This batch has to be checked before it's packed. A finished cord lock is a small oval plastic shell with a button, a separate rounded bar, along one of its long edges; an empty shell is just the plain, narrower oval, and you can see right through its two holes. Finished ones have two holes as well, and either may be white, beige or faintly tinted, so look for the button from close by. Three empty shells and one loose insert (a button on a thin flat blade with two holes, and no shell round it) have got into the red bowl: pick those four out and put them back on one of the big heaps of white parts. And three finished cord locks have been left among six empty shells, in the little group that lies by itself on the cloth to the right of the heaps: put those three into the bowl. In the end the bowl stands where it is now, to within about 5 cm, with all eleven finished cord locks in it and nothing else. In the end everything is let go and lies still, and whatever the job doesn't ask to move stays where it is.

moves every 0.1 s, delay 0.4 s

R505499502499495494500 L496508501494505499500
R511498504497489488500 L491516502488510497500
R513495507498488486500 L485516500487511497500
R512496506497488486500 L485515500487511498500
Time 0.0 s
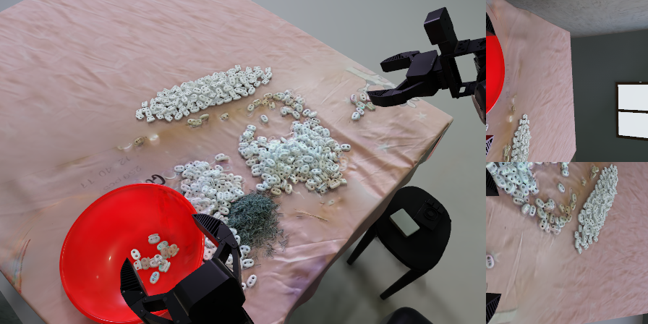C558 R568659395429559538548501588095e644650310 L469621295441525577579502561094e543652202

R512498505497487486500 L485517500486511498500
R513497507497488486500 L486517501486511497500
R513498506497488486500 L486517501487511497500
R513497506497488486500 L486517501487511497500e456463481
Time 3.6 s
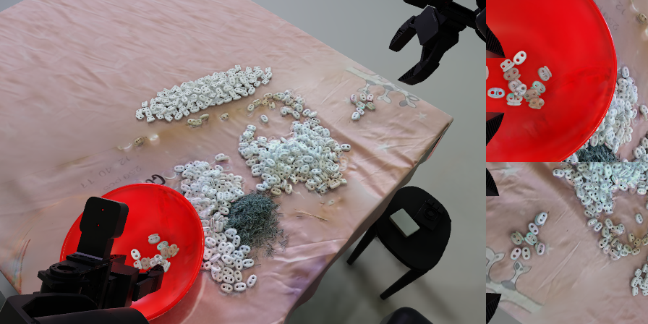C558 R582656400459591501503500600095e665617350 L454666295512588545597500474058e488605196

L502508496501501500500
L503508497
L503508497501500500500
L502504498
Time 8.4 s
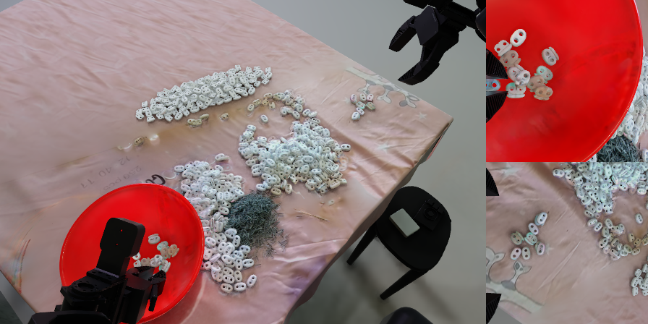C558 R582656400459591501503500600095e665617350 L457678294517587546594499466013e490610195

L500497501
L500497501
L500497501
L500497501
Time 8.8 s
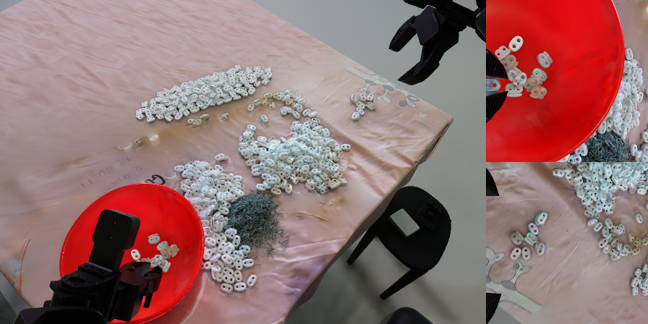C558 R582656400459591501503500600095e665617350 L457671295517587547594500466013e489608194

L499498501
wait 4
L505492510
L510484520
L514479527501502500500
L513479526
L512480525500502500500
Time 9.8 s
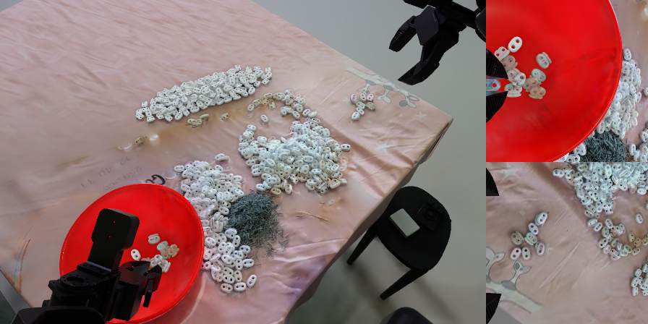C558 R582656400459591501503500600095e665617350 L457670296517587547594500467013e489607196

L513480525
L512482526500502501500
L513483527
L514488528
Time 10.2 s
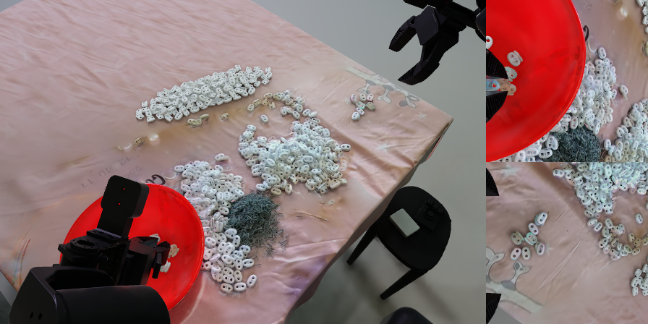C558 R582656400459591501503500600095e665617350 L462663305518587547594500465013e487607202

L514491529500502500500
L514496530
L514498530
L514502529500501500500
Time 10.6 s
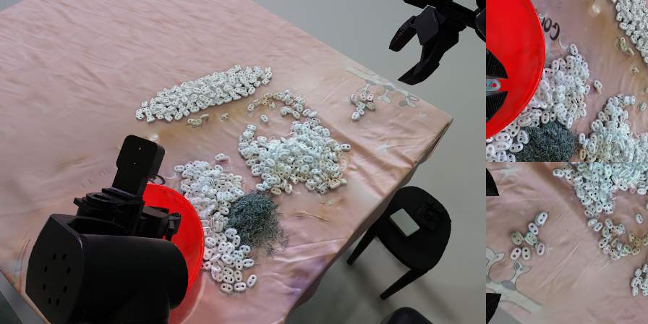C558 R582656400459591501503500600095e665617350 L468655317518587547593500463013e487606213

L514505529500502500500
L512514526
L511520523500502500500
L508525514
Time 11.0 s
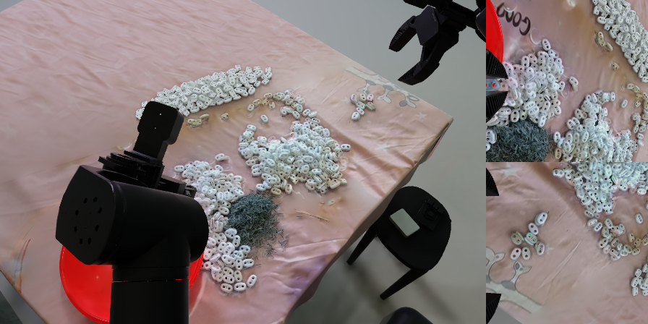C558 R582656400459591501503500600095e665617350 L473654328519587546592500461013e488605223

L505527508499501500500
L503524504
L503514502
L502512501499501500500
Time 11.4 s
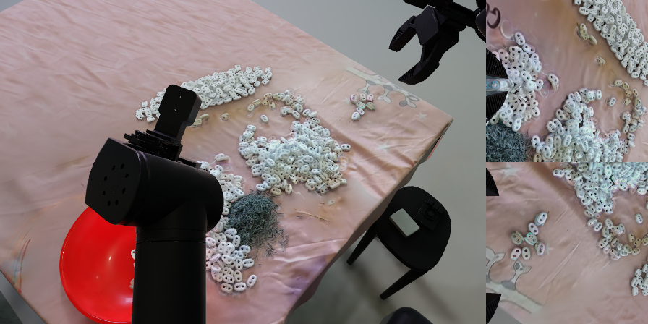C558 R582656400459591501503500600095e665617350 L478658338521586546591500459013e490607232

L502512502
L503513502
L502511502
L502510501
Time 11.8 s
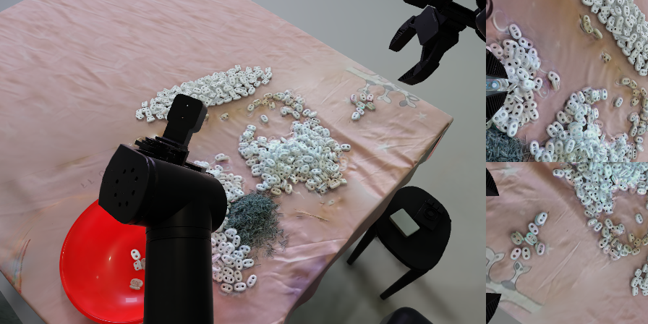C558 R582656400459591501503500600095e665617350 L478665340521586546591500458013e492610235

L502510501
L502511501500501500500
L502509501
L501506499500500500514
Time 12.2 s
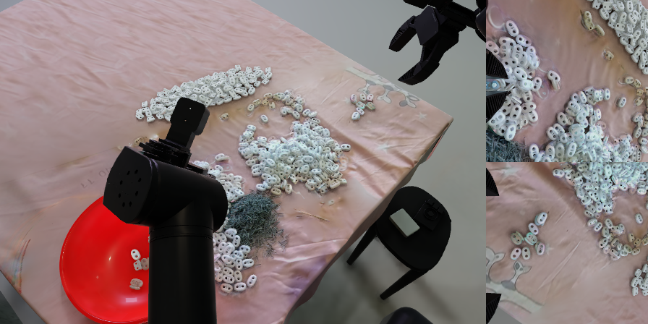C558 R582656400459591501503500600095e665617350 L479669341521587545590500457013e494611236

L501503500500500500512
L501502500500500500509
hold
hold
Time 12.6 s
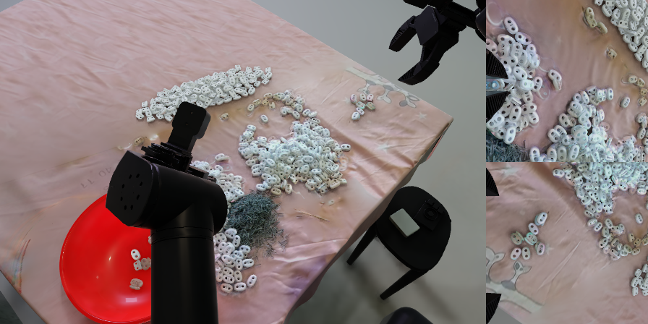C558 R582656400459591501503500600095e665617350 L479672341522586545590500457015e494612236

hold
hold
hold
hold
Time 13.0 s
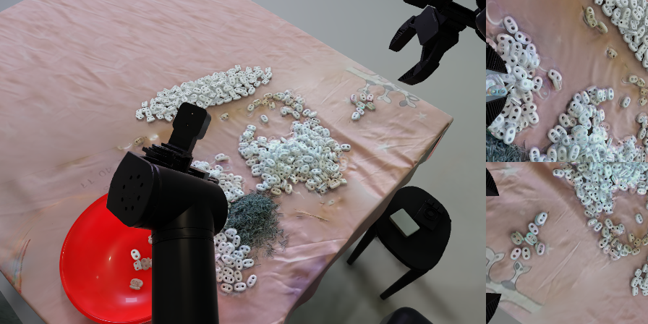C558 R582656400459591501503500600095e665617350 L479672341522586545590500457024e494612236

L499487497500501500500
L497473494
L493465492500502500500
L493464491
L489470485500502501534
L487475480501502501534
L484484474500502500525
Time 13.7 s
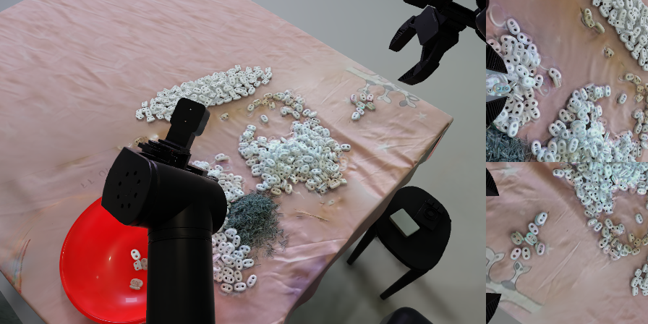C558 R582656400459591501503500600095e665617350 L479666340523587545590499456024e492610234

L484490472500502500510
L482497470
L484501469500501500500
L485507470
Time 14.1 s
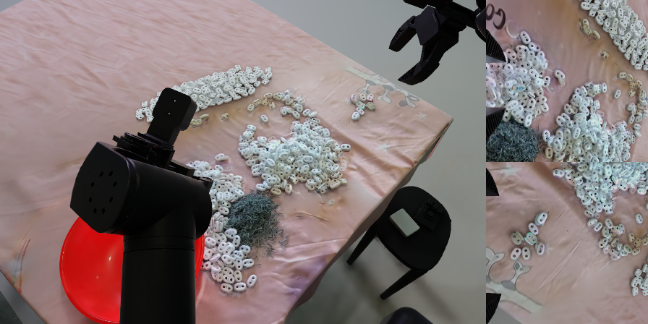C558 R582656400459591501503500600094e665617350 L475655333524587544588500453052e488605228

L485510471500502500500
L487517473
L487521474500501499500
L489522478
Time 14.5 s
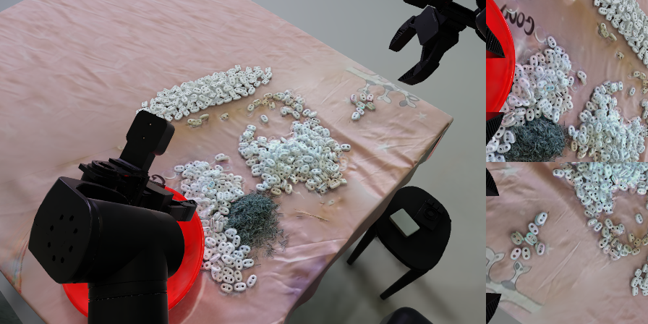C558 R582656400459591501503500600094e665617350 L467655320524587544587500451058e486604217

L489520481499500500500
L493517486
L495510492
L495509493500501500500
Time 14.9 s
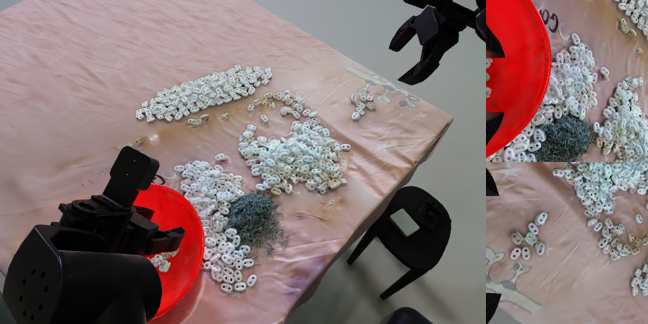C558 R582656400459591501503500600094e665617350 L463661311525586544586500449058e486605209

L495508493
L495510490
L496507492
L496506494
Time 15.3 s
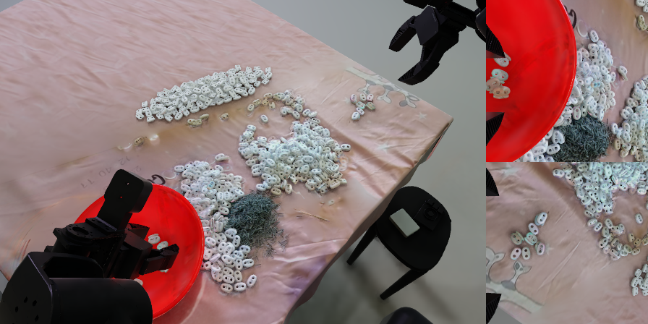C558 R582656400459591501503500600094e665617350 L461666307526586543585501448058e487607206

L496506494
L496506494
L496505494
L497503496
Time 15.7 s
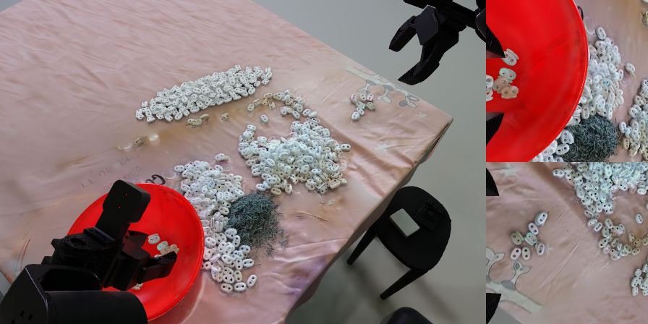C558 R582656400459591501503500600094e665617350 L459669304526586543585500447058e487607205

L497501498
L498500499
hold
hold
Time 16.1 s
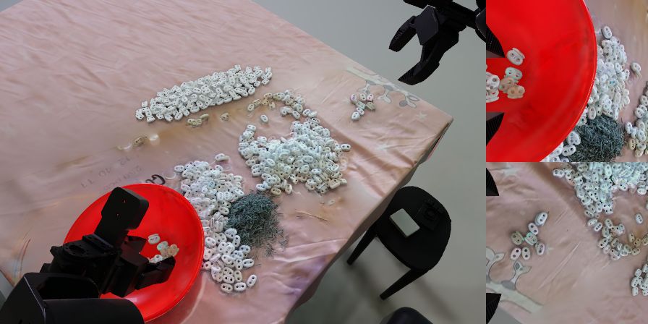C558 R582656400459591501503500600094e665617350 L459671303526586543585500447058e487608204

hold
L500502501496500502473
L501505502493500504473
L504506505492501504479
L504506504492501505492
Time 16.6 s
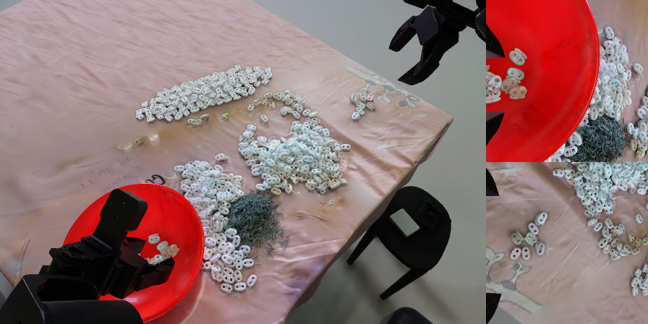C558 R582656400459591501503500600094e665617350 L458672302526587543585500448058e487608205

L502507503496501503500
L503509502
L500510499
L501510500
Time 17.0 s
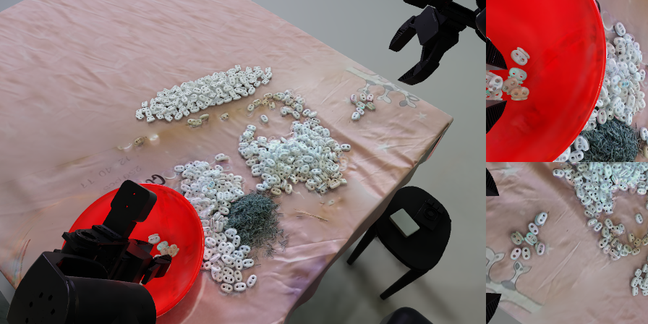C558 R582656400459591501503500600094e665617350 L458674303520592533585500448032e487607208

L501506500
L501503500
L501502500499500500484
L501501500499500500484
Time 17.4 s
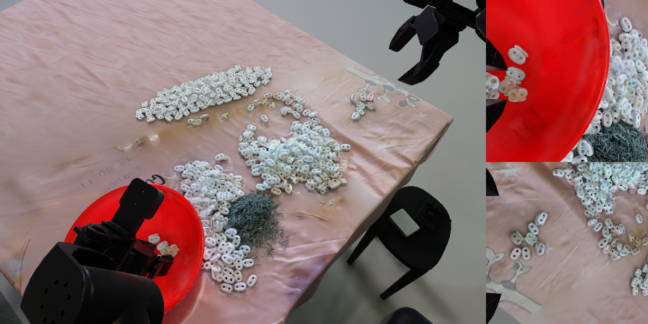C558 R582656400459591501503500600094e665617350 L459677303520593532585500447031e487608210

L501500500500500500488
L500501499500500500495
L500501499500500500495
L500501499500500500495
